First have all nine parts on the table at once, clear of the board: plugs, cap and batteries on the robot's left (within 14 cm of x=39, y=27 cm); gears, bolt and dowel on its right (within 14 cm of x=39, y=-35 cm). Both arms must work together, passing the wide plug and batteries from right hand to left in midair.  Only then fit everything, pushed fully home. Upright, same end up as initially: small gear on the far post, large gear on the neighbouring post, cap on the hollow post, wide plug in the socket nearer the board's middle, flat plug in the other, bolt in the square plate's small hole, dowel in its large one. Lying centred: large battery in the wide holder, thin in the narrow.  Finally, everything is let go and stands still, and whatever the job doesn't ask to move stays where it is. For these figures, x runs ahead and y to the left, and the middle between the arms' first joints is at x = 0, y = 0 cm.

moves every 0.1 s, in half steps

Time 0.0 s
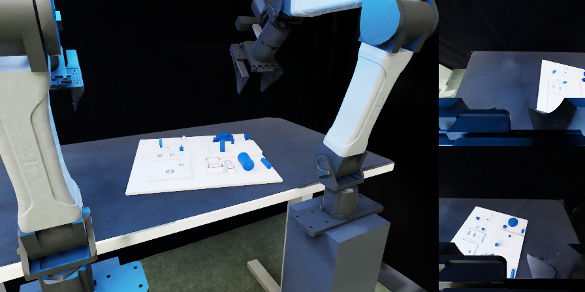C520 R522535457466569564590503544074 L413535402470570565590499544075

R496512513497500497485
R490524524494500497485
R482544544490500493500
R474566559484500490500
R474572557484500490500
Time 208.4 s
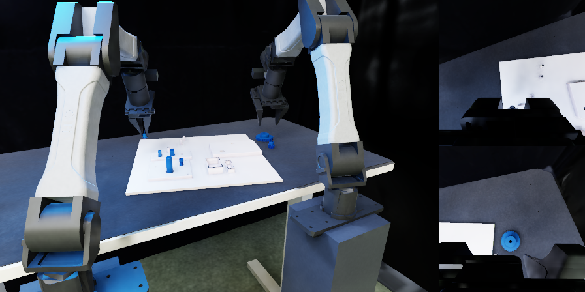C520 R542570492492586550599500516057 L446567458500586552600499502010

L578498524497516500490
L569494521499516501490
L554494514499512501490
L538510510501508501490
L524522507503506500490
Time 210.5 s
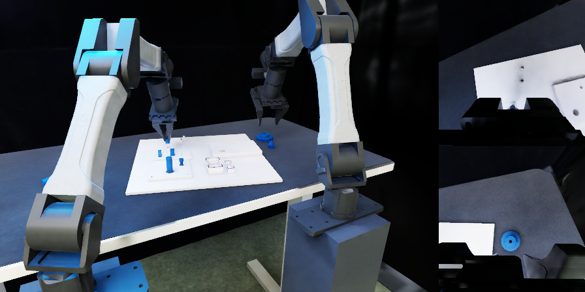C520 R542570492492586550599500516057 L460574463505586551600499492010

L501508499
L500506497
L500504497
hold
hold
R499514507 L501506496
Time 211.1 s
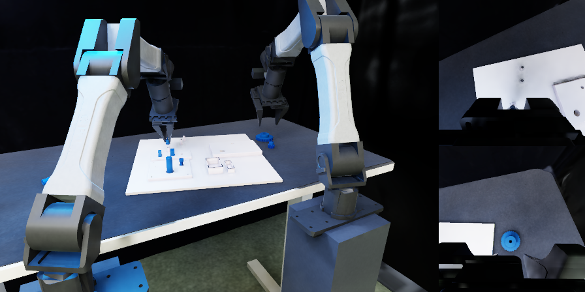C520 R542570492492586550599500516057 L460575463505586551600499492010

R497526514 L503510494499502501490
R496538521 L503508494
R494538525
R493528527 L501494501
R494516528506500503500 L499492501
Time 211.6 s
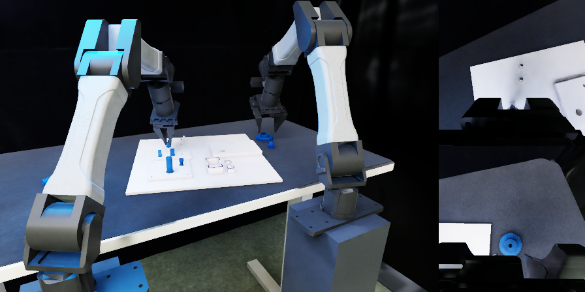C520 R542578494492588547599500516057 L461576463505586550600499491010

R494504525507500501500 L499492501
R494502523507500501500 L499492501
R496504521507500501500 L499494501
R496510521506500503500 L499494501
R496512521 L500494500
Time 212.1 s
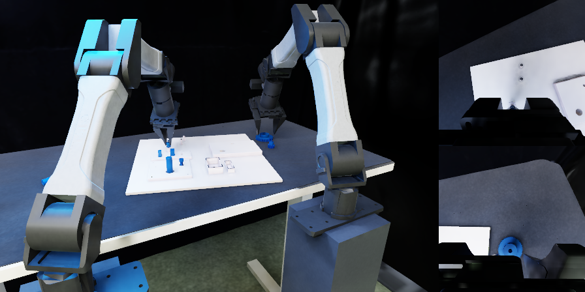C520 R541580496492587548599500516057 L461576463505586550600499491010

R494512520 L499494501
R494504517 L500494500
R496498516 L499494501
R496496513 L500494500
R496496513 L500494500
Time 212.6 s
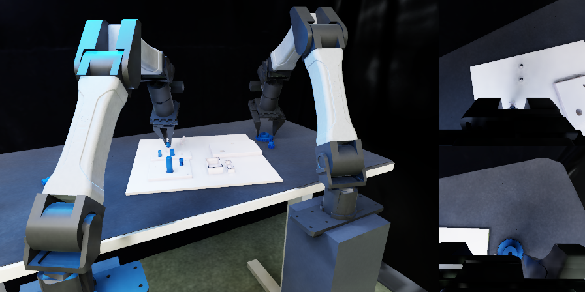C520 R541581497492587548599500516057 L461576463505586550600499491010

R494496511 L499494501
R496496510 L500494500
R497496508 L500494500
R499498507 L500494500
R499500504 L500494500
